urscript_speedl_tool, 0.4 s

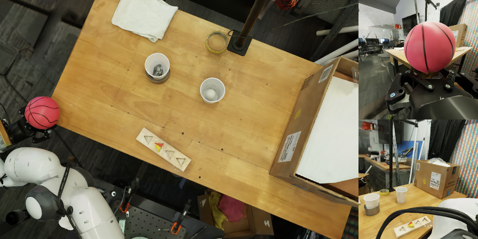R -484 1364 196, 88 2 47, 47 1 -88, 82. Camera 1361, 0 99 13, 100 0 0

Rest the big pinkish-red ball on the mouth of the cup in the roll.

speedl(in_tool([0.057, 0.003, 0.014, 0.15, 0.29, 0.01]), a=5)
rq_move(0)
